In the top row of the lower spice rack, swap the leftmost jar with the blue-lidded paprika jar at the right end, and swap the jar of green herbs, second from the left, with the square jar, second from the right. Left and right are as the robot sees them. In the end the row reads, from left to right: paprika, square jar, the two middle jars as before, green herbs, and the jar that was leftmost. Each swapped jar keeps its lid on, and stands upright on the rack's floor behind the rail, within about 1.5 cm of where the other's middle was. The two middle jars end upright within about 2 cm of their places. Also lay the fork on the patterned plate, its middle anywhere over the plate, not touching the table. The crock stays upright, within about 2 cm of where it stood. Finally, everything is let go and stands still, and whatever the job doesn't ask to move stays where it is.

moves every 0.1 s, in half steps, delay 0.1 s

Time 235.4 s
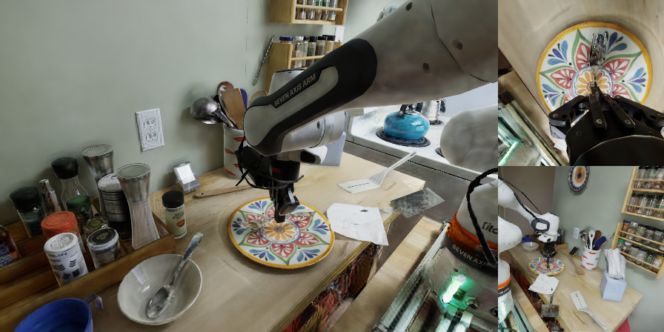C527 R525608385501600497469504595007e581486301

R506536510506502504493
R496520517504500505493
R492506518504498505493
R492498518504498505493
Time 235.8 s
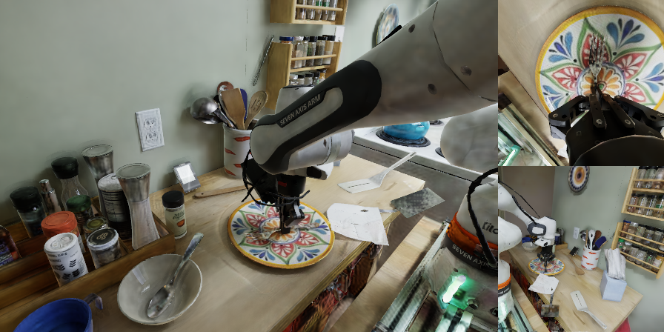C527 R526613384501600497471503596007e582487300

R494498517504498505493
R493498516504498505493
R493498516506498504493
R497498514
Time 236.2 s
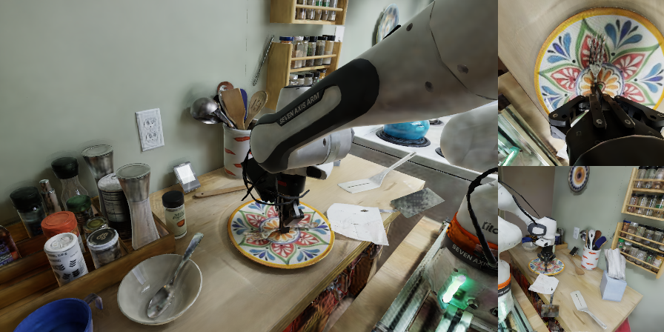C527 R526613385500600498471502596007e581486301

R497498510e499498503
R500498506e499498503
R502498504
hold
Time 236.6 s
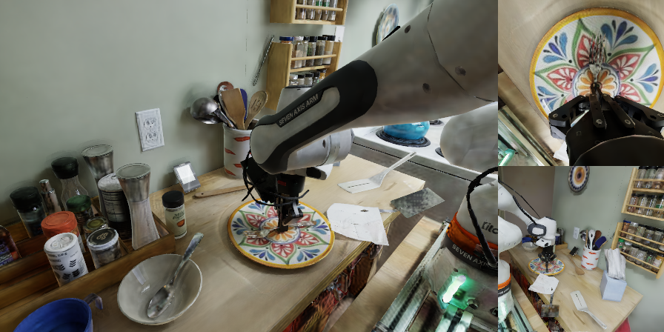C527 R525613387499600500470500595007e581486301

hold
hold
hold
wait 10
R499498498499498498539
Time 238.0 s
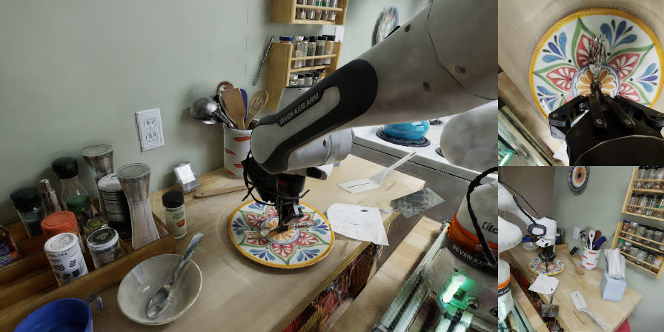C527 R525613387498600500470500595007e581486301

R500498500499498498539
R500498500499498498537
R499498498500500500528
R497498499500500500519
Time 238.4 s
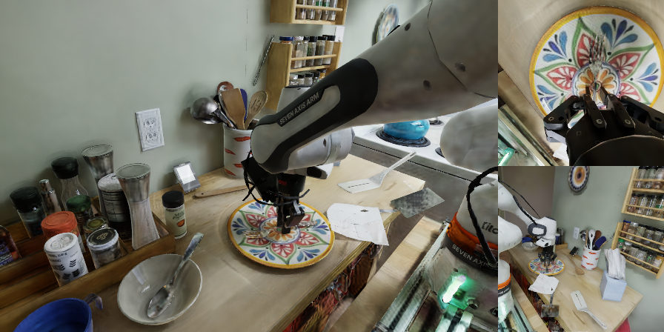C527 R526613387499600500470500595036e581486301

R499500498500500500510
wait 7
R500484500
R500468500
R500436500
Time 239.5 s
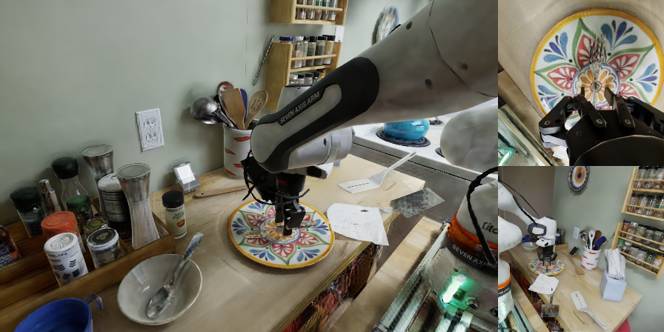C527 R525611386499600499469500595046e583485301

R502412499
R504388498
R504374498
R506376500
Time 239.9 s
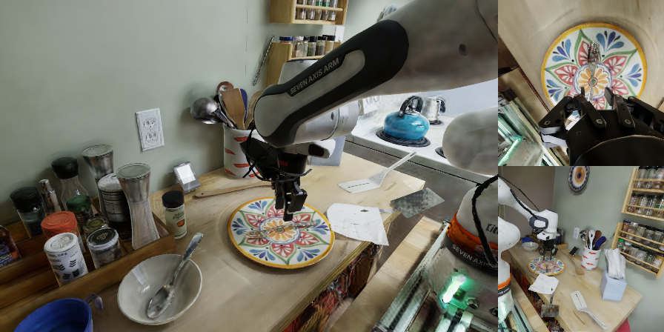C527 R525597386498600497468502595046e590483300

R505380502
R503400503506502498500
R502418504506502498500e526516474
R502448504506504498500
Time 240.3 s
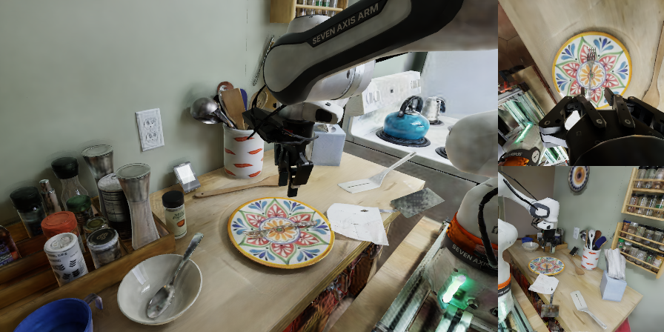C527 R525581386498600497468502595046e597482297

R502472504506504498500
R502488504505504496500
R502492504505502496500
R500494504
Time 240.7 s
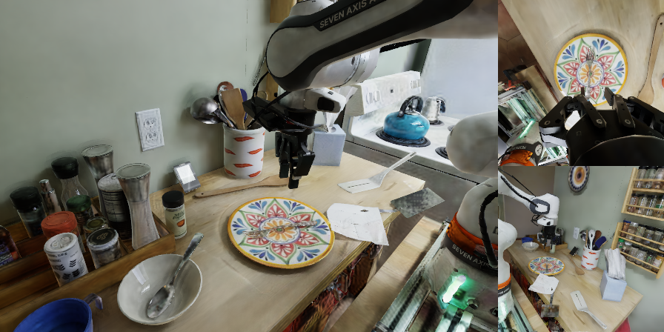C527 R525578386498600498469502595046e599482296

R500494504
R500494504
R500496504
R500498504
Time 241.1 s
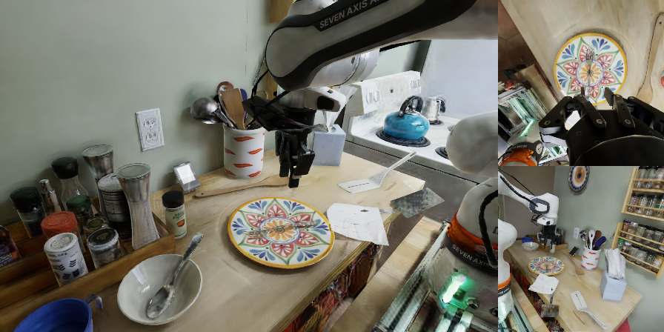C527 R525578386499600499469501595046e599483295

hold
R499502503
R499504503
R499504503
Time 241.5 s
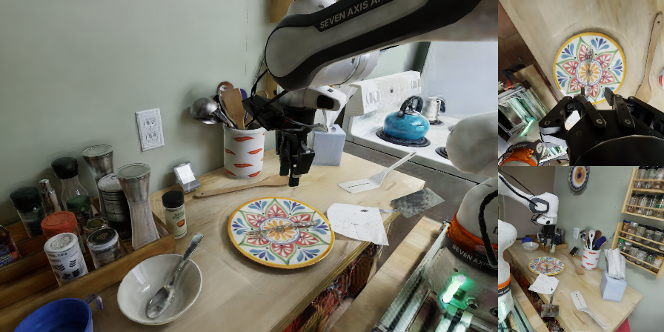C527 R525577386499600500469500595046e599484294

hold
hold
hold
hold
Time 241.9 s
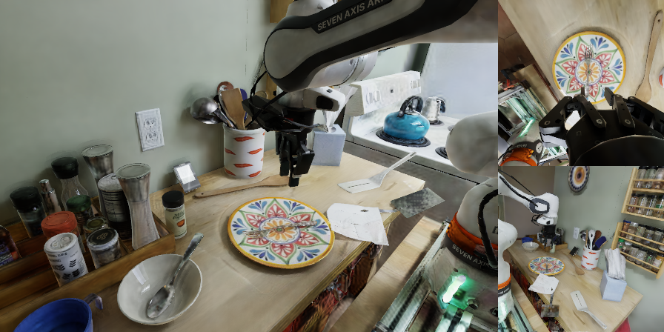C527 R525578387500600500470500595046e598484294

hold
hold
hold
hold
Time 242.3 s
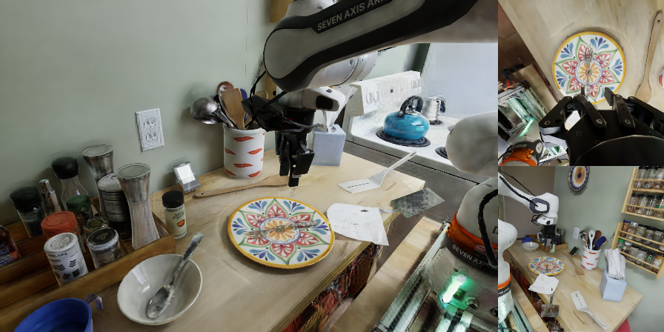C527 R525578387500600500470500595046e598484294

hold
hold
hold
hold
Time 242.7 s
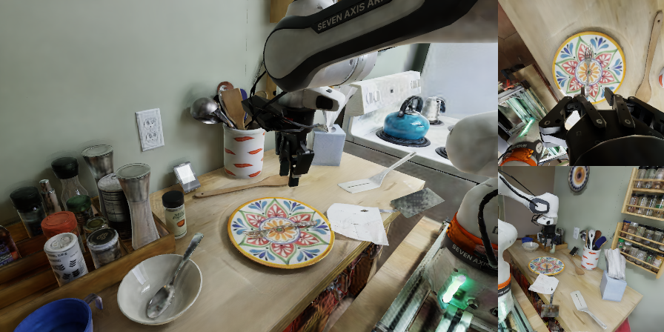C527 R525578387500600500470500595046e598484294

hold
hold
hold
hold
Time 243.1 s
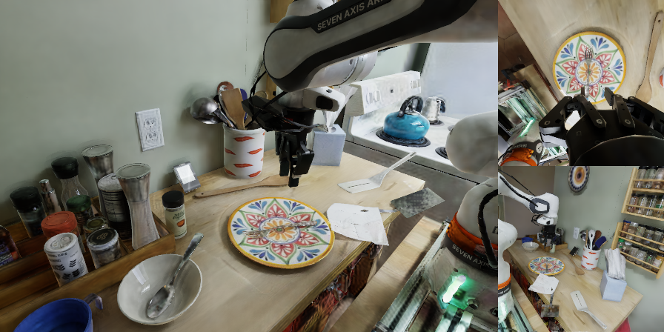C527 R525578387500600500470500595046e598484295

done
